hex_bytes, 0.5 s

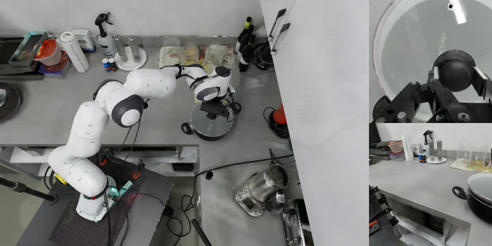R 157 1157 650, -3 100 -6, -95 -1 31, 46. Camera 1332, 0 89 45, 100 0 0

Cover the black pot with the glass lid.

802804803800800800ED9
